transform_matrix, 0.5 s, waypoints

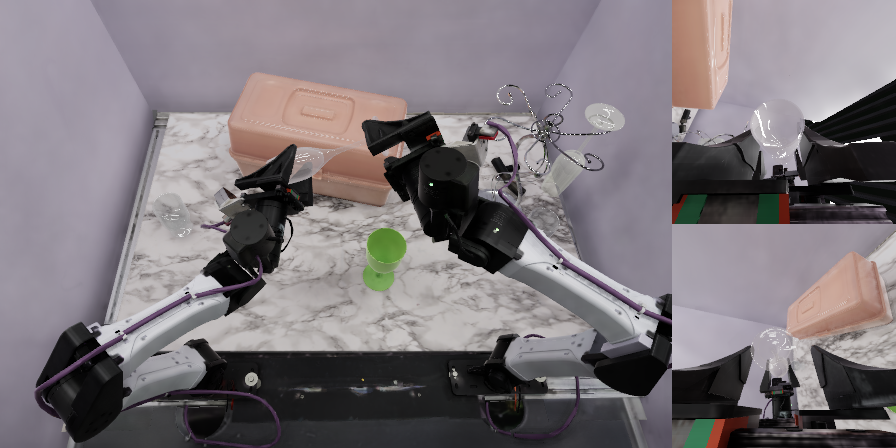R 305 -42 407, 98 17 -14, -4 -47 -88, 91. L 319 109 344, 99 -12 11, -4 45 89, 55. Camera -164 56 955, 50 -2 -87, -2 -100 2
right matrix: 0.211 -0.044 0.976 0.305 -0.865 -0.473 0.166 -0.042 0.455 -0.880 -0.138 0.407; gripper: 0.091
left matrix: 0.155 -0.041 0.987 0.319 0.884 0.451 -0.120 0.109 -0.440 0.892 0.106 0.344; gripper: 0.055

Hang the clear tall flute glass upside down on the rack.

right matrix: 0.201 -0.015 0.979 0.308 -0.876 -0.450 0.173 -0.041 0.438 -0.893 -0.103 0.421; gripper: 0.081
left matrix: 0.157 -0.041 0.987 0.319 0.885 0.449 -0.122 0.110 -0.438 0.893 0.107 0.344; gripper: 0.014
